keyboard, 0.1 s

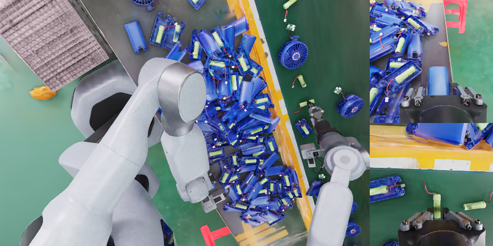R 582 723 -349, 22 95 20, -50 -6 86, 14. L 209 725 -678, 33 70 -64, -88 -1 -47, 42. Camera 753, 14 87 -47, 99 -16 0

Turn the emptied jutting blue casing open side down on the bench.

R> f3 x14 L> a1 f4 s1 x42
